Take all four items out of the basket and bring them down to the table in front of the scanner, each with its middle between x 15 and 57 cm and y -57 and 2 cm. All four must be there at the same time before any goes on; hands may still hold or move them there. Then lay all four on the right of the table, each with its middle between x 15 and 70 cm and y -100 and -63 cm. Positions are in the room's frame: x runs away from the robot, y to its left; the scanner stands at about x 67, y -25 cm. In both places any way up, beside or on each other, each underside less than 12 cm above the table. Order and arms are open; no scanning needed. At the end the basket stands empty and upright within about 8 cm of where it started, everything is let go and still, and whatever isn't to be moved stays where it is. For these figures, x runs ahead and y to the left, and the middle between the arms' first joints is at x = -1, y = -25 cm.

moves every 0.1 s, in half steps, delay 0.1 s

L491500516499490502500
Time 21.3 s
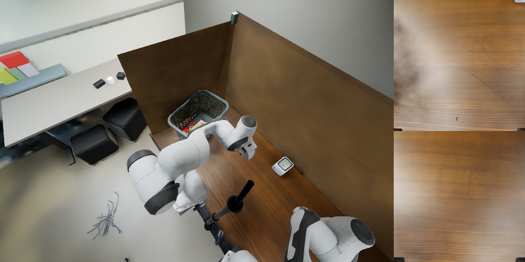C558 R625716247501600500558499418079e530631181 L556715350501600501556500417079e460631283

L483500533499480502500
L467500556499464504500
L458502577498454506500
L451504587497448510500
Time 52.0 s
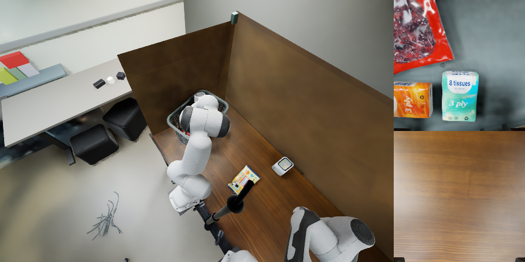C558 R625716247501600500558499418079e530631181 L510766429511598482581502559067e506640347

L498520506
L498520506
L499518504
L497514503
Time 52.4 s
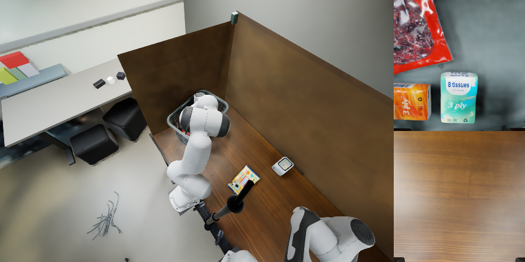C558 R625716247501600500558499418079e530631181 L510768429512598483581500559067e506640348

L500506503
hold
L502496504
L502494504
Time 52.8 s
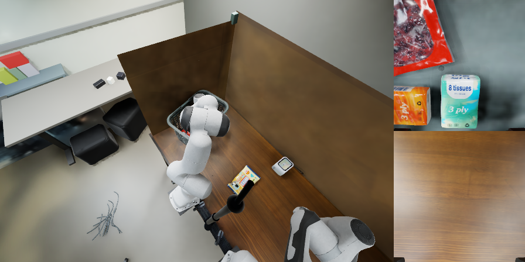C558 R625716247501600500558499418079e530631181 L510769429512598483581500559067e506641349

L502494504
L502494504
L502496501
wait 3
L504524495497500497500
L509548492493502496500
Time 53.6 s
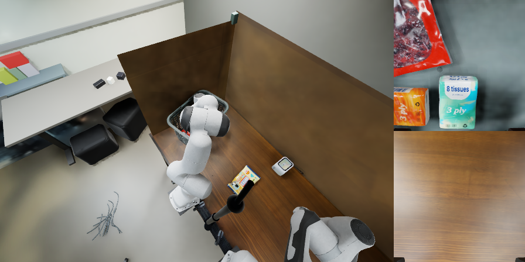C558 R625716247501600500558499418079e530631181 L510769430512598483581500559067e506642349

L512572489491502495500
L511586491490504497500
L504570498491502498500
L503566505
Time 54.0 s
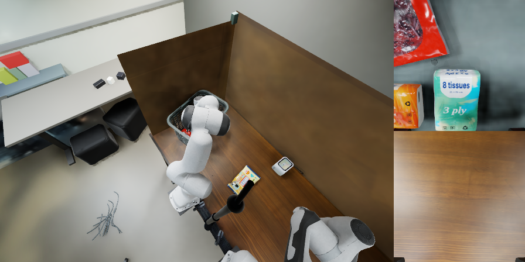C558 R625716247501600500558499418079e530631181 L512778427515596479582500558067e508645353

L502558510498502499500
L502546510
L499544507
L499540507
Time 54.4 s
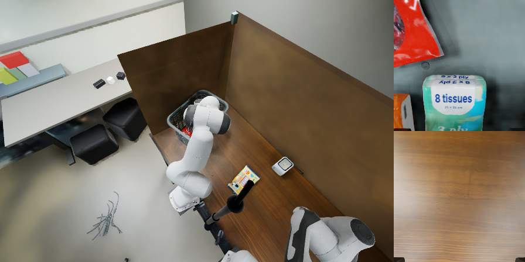C558 R625716247501600500558499418079e530631181 L513784427516596477582500557067e509649357

L499536507
L499532507
L498530509
L498530509
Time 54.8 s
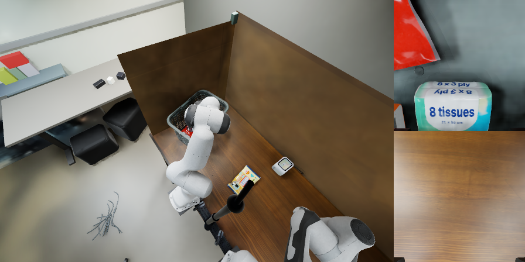C558 R625716247501600500558499418079e530631181 L513788427516596477582500557067e510652359

L496530507
L498528506
L498522506
L498518506
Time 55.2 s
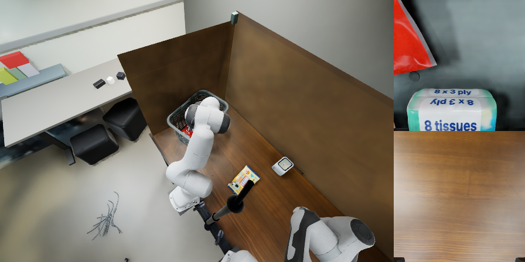C558 R625716247501600500558499418079e530631181 L513790427516596477582500557067e510653360

L499512507
L499510507
L498510506500500500465
L498510506500500500465
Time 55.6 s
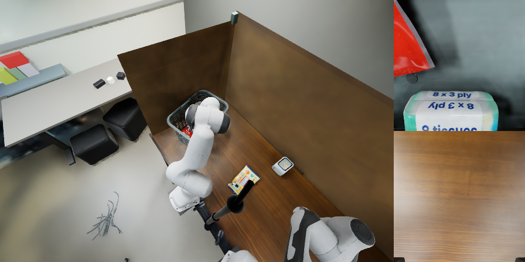C558 R625716247501600500558499418079e530631181 L513791427516596477582500557054e510654361

L498510506500500500478
L497510503500500500490
L499508502499500502490
L499508502499500502490
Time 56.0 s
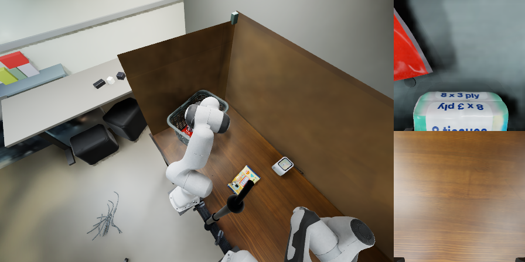C558 R625716247501600500558499418079e530631181 L513791428516596477582500557042e510654361

L499508502
L497508500
L498508499
L498508499
L498506499
L498506499
L498506499
L498506499
L498506499
L498506499
L498506499
L498506499
L498506499
L503478500
L507448504
L509402505
L507358504
L501320498
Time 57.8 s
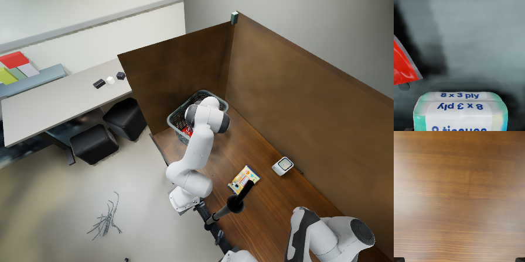C558 R625716247501600500558499418079e530631181 L514787431517596478582499557042e509652359

L499344489
L492340482
L484342473
L478334470496498505490
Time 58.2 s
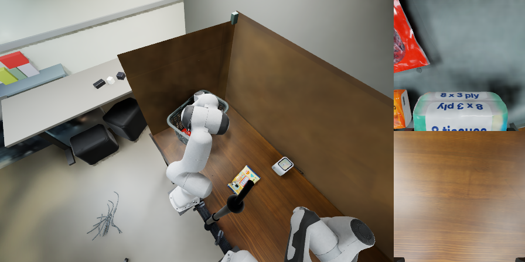C558 R625716247501600500558499418079e530631181 L514766435518596479582498557042e506643351

L478320470496498505490
L484360470
L484358470498498506490
L485356469496498507490
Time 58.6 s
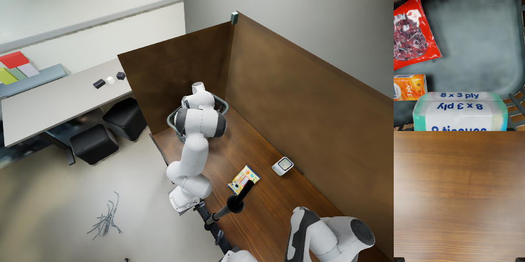C558 R625716247501600500558499418079e530631181 L511746435519596479582496557042e500636342

L486342467496498507490
L513340445496498507490
L535346422498498509490
L555390405498496509490
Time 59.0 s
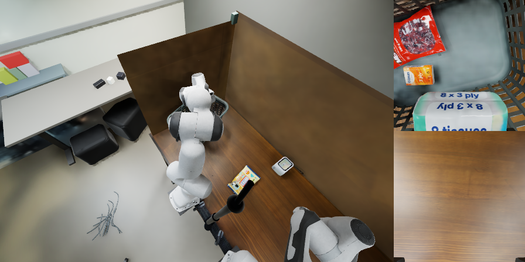C558 R625716247501600500558499418079e530631181 L513726433518596479582497557042e496631334

L563428396498496509490
L563464390498496509490
L538486404497498510490
L534492405499498510490
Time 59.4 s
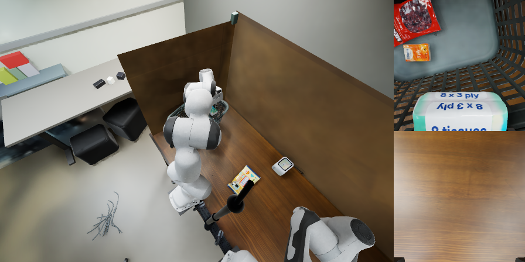C558 R625716247501600500558499418079e530631181 L526718424517596478582499558042e493628325

L536492409502496510490
L544490403503496508490
L532486414503496508490
L534488411503496508490
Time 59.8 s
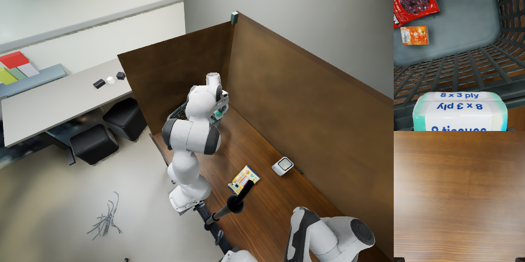C558 R625716247501600500558499418079e530631181 L534719416515596477581501558042e492627321

L536488409505496510490
L542492405505496510490
L531492415506498508490
L531498415506498508490
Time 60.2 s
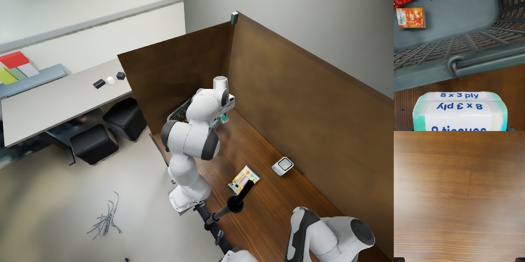C558 R625716247501600500558499418079e530631181 L544719408514596477581502559042e491626317

L529504414506496508490
L537510408506496508490
L525508419506496508490
L526514417506496508490
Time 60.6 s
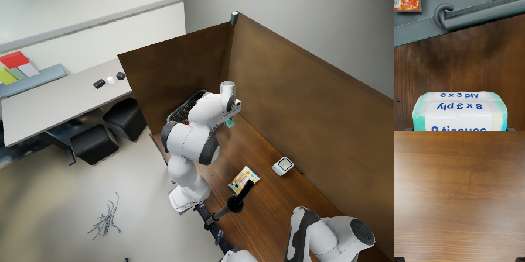C558 R625716247501600500558499418079e530631181 L551721401513597478581503559042e491625315

L525520419506496508490
L532526414506496508490
L521520426505496507490
L521524426505496507490
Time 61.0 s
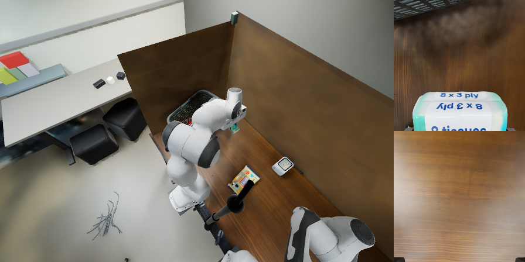C558 R625716247501600500558499418079e530631181 L560726392510597479580504559042e492625313

L523532427503496505490
L528542424503494505490
L522536435505496504490
L528542434502494504490
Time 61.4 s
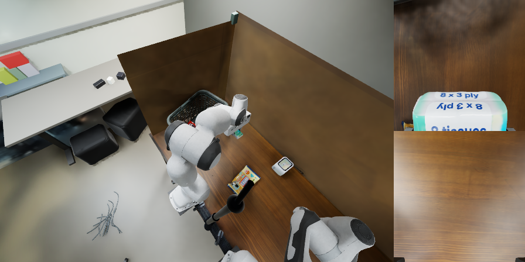C558 R625716247501600500558499418079e530631181 L566731385508598481580505559042e494625313

L532546435502494504490
L539552430502494504490
L530544441502494504490
L531546440502494504490
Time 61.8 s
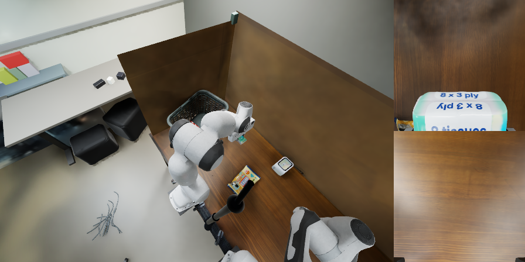C558 R625716247501600500558499418079e530631181 L572738378507598482580505560042e497626314

L532546438502494504490
L536552433502494504490
L527540441500494503490
L530544441502494504490
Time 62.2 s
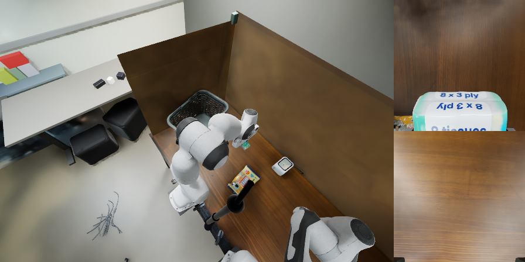C558 R625716247501600500558499418079e530631181 L579746371506598482579506560042e503627316

L532544441502494504490
L538550435502494504490
L529538445502494504490
L531540442502494504490
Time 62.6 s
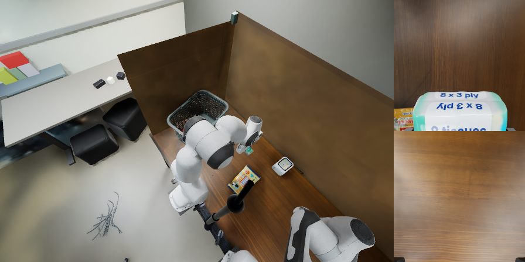C558 R625716247501600500558499418079e530631181 L585752365505598483579506561042e508629318

L534542442502494504490
L542544439502494504490
L533534449502496504490
L536536446502496504490
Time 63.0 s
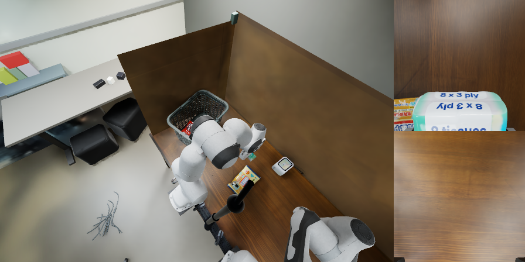C558 R625716247501600500558499418079e530631181 L591760356504599483578508562042e515631319

L538536443502494504490
L541538437502494504490
L543542429502494504490
L542544423503494503490
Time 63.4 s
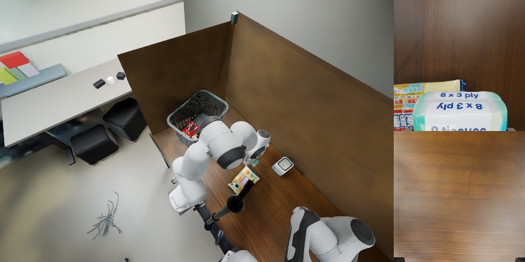C558 R625716247501600500558499418079e530631181 L597767348502599483578509563042e522634320

L537538429503496503490
L534536427503496503490
L533534425503496505490
L525524437505496504490
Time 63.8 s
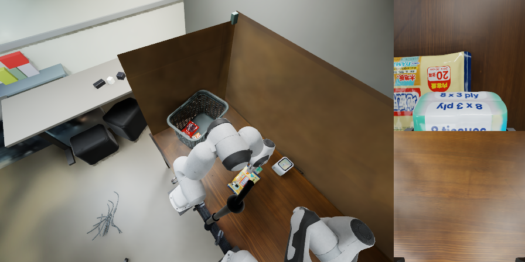C558 R625716247501600500558499418079e530631181 L603775337501599484577509563042e529638319

L525524431505496504490
L524524429505496504490
L517516443505496504490
L518518442505496504490
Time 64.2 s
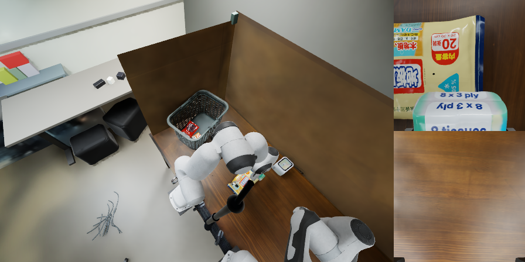C558 R625716247501600500558499418079e530631181 L607780327500599484576511564042e534641317

L521520439506498502490
L522524437506498502490
L521528436506498502490
L515520455
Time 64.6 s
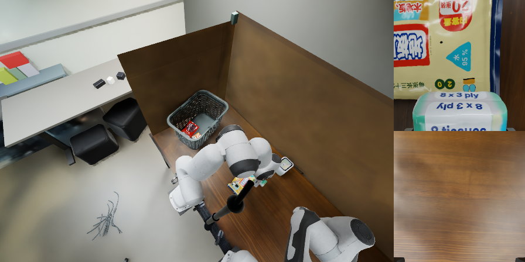C558 R625716247501600500558499418079e530631181 L610784318499599484575511565042e539644315

L512524465
L510524477
L507518482
L505518485
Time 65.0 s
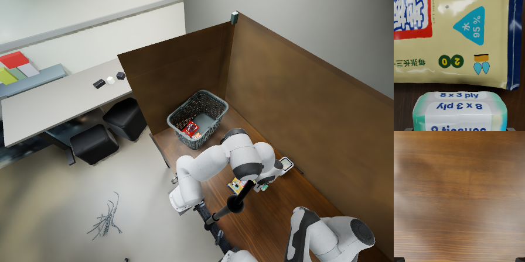C558 R625716247501600500558499418079e530631181 L612789314499599484575512565042e543648314

L505516488
L505514488
L503510490
L503508490
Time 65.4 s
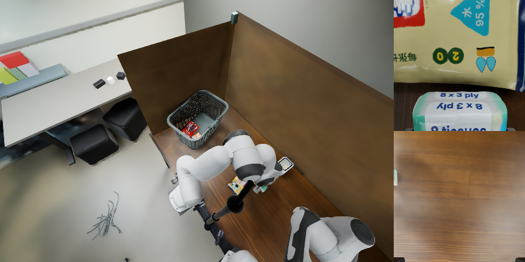C558 R625716247501600500558499418079e530631181 L612794313498599484575512565042e546651314

L502506491
L502506491
L502502491
L504498493
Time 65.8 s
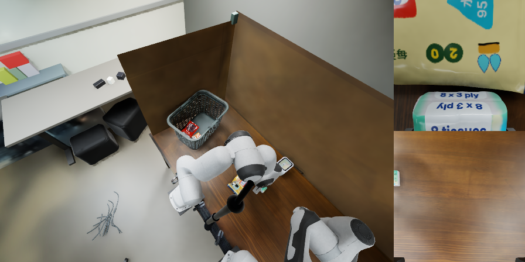C558 R625716247501600500558499418079e530631181 L612796313499599484575511565042e548653314

L501496493
L501496493
L499496492
L499496492
L500496494
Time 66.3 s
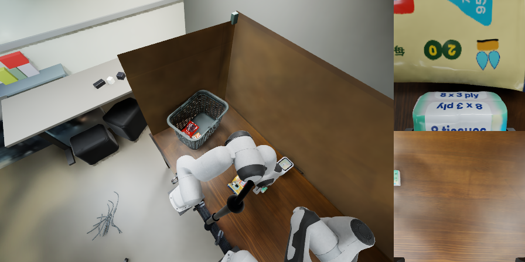C558 R625716247501600500558499418079e530631181 L613796312499599484574511566042e548653314

L497496497
L496496502
L496496505
L496496505
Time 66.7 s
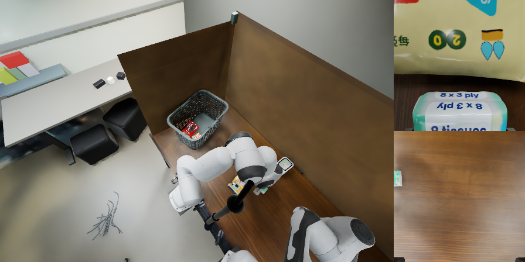C558 R625716247501600500558499418079e530631181 L613796311499599486575510566042e548653313

L496496505
L496496505
L495496503
L496496502
L496496502
L494496500
L496496499
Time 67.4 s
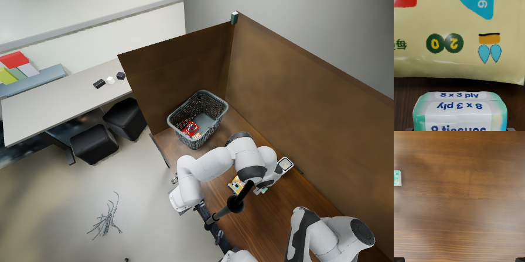C558 R625716247501600500558499418079e530631181 L613796312499599486575510566042e548653313

L496496499499500502536
L496496499499500502536
L496496499499500502527
L498496499500500500506
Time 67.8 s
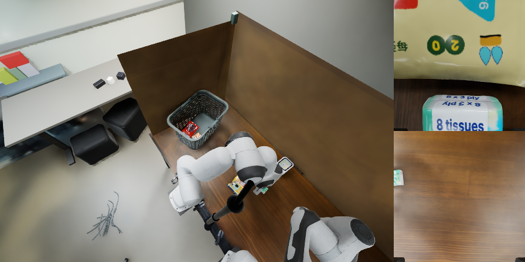C558 R625716247501600500558499418079e530631181 L613796312498599486575510566075e548653313

L498494499
L500494500
L500494500
L500480500
L500468500
L498456499
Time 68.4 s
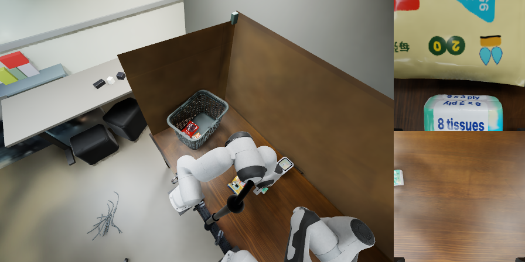C558 R625716247501600500558499418079e530631181 L613795312498599486575510566078e547651312

L497450500
L492434509
L489420519
L479426543498500499500
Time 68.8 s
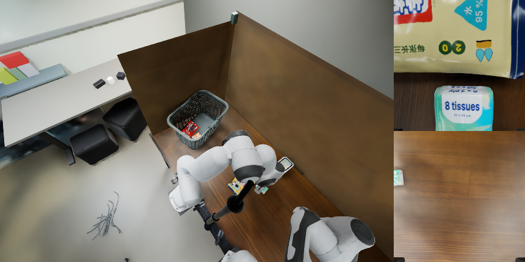C558 R625716247501600500558499418079e530631181 L613787313498599486575511566078e542647312

L472436563
L465448581497502497500
L470468569497504497500
L470474569495506496500
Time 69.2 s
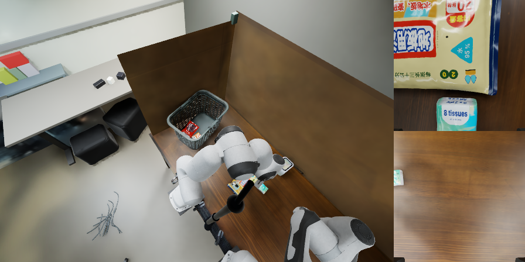C558 R625716247501600500558499418079e530631181 L609778323499599486574510567078e535641314

L471474567494506495500
L470470572493506496500
L477474557493504496500
L475468557492502493500
